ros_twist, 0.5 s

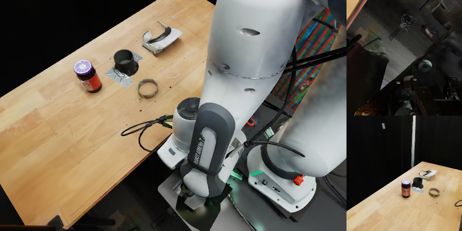R 179 212 5, -9 10 -99, -71 -71 -1, 30. Camera 61 362 770, 34 -29 -89, -65 -76 0

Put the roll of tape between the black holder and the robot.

twist: {linear: {x: 0.001, y: 0.005, z: -0.016}, angular: {x: 0.00, y: 0.00, z: 0.00}}
gripper: {position: 0.030}
